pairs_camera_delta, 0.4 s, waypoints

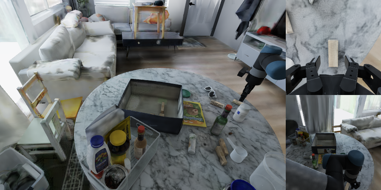R 599 13 873, -5 79 62, 71 -41 57, 52. Camera 585, 4 -78 -62

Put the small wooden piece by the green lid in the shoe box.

position x=-1 y=+28 z=+23 rotation rx=+0.3 ry=-0.4 rz=-0.3 grip=-1
